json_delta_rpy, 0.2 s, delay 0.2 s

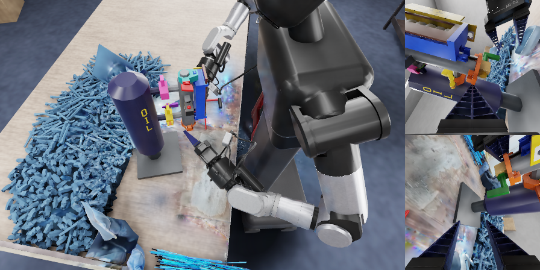R 313 -127 134, 41 81 -43, 55 16 82, 56. L 313 32 212, 58 -80 15, -11 -25 -96, 0. Camera 278 469 887, -3 -53 -85, -100 5 0

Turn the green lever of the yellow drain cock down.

{"right": {"position": {"x": 5.1, "y": 7.3, "z": 12.1}, "rotation": {"roll": 3.0, "pitch": -5.2, "yaw": 5.0}}}
